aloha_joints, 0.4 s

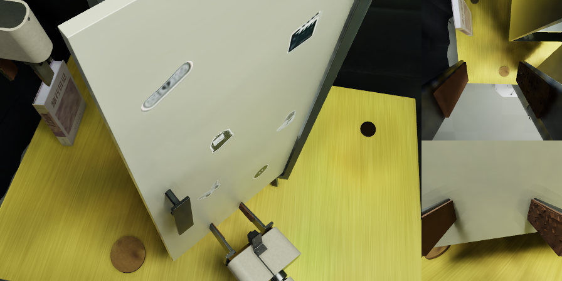R joints -70 54 -92 73 -39 -31, 339 -23 189, 66 75 -7, 73 -66 -17, 84. L joints -33 38 -110 -112 103 -62, 414 347 571, 14 1 -99, 2 -100 -1, 58. Camera 71 -28 1107, 45 8 -89, 18 -98 0
[-0.577, 0.666, -1.928, -1.954, 1.801, -1.080, 0.68, -1.230, 0.944, -1.602, 1.280, -0.675, -0.541, 1.00]

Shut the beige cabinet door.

[-0.577, 0.666, -1.928, -1.954, 1.801, -1.080, 0.69, -1.253, 1.216, -1.453, 1.606, -0.854, -0.853, 1.00]
